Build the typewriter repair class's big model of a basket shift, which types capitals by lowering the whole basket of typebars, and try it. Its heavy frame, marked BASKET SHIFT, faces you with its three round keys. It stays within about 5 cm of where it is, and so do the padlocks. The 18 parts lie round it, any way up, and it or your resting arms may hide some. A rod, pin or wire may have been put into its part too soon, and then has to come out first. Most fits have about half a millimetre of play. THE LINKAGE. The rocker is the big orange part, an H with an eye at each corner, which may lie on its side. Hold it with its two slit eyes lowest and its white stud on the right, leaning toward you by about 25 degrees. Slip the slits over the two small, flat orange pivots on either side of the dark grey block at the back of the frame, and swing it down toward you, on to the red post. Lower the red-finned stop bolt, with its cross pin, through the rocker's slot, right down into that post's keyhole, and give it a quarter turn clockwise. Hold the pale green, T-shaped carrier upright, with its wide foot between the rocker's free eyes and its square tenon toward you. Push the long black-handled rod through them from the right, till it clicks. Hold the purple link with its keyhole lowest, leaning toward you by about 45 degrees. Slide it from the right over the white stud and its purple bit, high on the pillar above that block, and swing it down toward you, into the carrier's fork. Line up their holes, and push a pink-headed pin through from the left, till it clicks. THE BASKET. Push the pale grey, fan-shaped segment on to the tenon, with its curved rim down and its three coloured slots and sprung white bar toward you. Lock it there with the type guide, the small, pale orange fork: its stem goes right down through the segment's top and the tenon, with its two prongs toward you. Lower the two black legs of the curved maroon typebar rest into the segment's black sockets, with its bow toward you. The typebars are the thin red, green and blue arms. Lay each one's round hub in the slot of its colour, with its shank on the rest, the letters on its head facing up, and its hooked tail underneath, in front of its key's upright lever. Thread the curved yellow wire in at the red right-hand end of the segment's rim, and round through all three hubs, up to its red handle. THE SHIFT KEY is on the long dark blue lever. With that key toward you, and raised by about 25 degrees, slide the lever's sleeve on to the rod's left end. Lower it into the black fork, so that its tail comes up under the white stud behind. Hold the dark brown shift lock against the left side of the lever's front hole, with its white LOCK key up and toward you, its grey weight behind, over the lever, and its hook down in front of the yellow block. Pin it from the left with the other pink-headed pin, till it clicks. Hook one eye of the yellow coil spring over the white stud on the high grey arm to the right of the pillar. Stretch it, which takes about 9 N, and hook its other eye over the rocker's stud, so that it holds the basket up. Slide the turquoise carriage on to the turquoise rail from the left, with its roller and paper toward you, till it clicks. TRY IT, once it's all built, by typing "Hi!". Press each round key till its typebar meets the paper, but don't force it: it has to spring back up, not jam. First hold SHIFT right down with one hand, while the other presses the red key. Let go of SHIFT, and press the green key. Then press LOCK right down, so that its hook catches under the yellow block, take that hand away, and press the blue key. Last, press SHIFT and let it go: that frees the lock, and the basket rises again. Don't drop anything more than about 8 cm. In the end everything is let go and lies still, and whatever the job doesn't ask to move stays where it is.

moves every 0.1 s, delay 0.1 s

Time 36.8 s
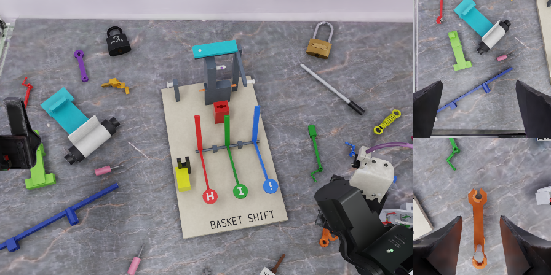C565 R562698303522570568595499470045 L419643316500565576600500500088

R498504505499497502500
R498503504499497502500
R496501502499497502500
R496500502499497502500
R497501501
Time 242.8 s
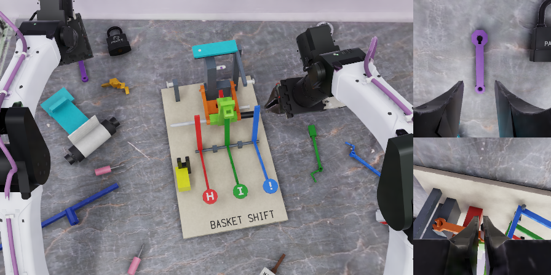C565 R532702359480595523516527405005 L416703399480579558595501531036

R505503496499500497500
R503503496
R502502496
R501501498
hold
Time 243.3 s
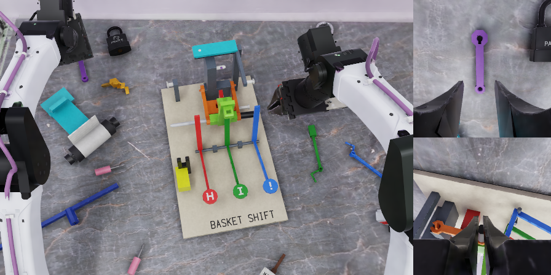C565 R533703358482596523517526405005 L416703399480579558595501531036

hold
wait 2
L500503501500500500508
L499506502500500500508
L499507503500500500506
L499509504
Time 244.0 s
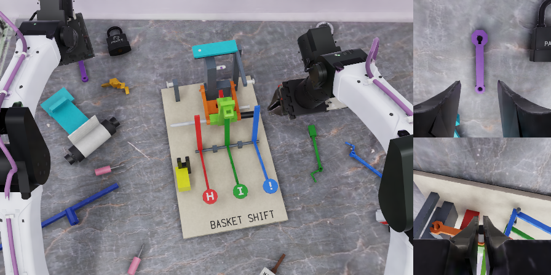C565 R533703358482596522517525405005 L416703399480579558595501531044

L498512505
L498513506
L498517507
L498520507
L498524506
L498529505
